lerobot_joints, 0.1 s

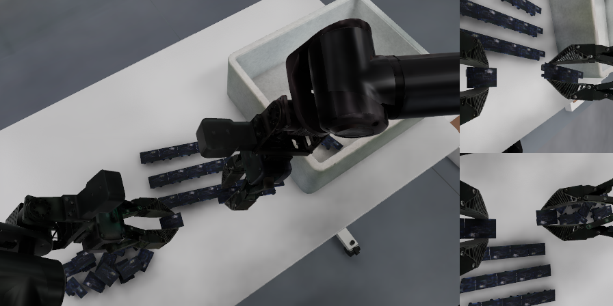R joints -64 -51 72 -117 -57 67 14, 414 -100 109, 15 39 -91, 93 -37 0, 26. L joints -40 28 -47 -78 1 9 -76, 436 11 78, -19 -71 -68, -96 27 0, 26. Camera 172 55 834, 38 -25 -89, -55 -84 0
{"right_j1.pos": -63.7, "right_j2.pos": -50.9, "right_j3.pos": 71.8, "right_j4.pos": -117.1, "right_j5.pos": -56.9, "right_j6.pos": 66.6, "right_j7.pos": 13.9, "right_grip.pos": 27, "left_j1.pos": -39.6, "left_j2.pos": 27.7, "left_j3.pos": -46.6, "left_j4.pos": -78.3, "left_j5.pos": 0.5, "left_j6.pos": 9.2, "left_j7.pos": -75.9, "left_grip.pos": 27}

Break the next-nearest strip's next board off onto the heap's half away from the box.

{"right_j1.pos": -64.2, "right_j2.pos": -54.2, "right_j3.pos": 67.2, "right_j4.pos": -118.0, "right_j5.pos": -62.3, "right_j6.pos": 69.8, "right_j7.pos": 11.6, "right_grip.pos": 0, "left_j1.pos": -38.3, "left_j2.pos": 31.4, "left_j3.pos": -44.2, "left_j4.pos": -78.0, "left_j5.pos": 2.1, "left_j6.pos": 7.6, "left_j7.pos": -75.8, "left_grip.pos": 0}
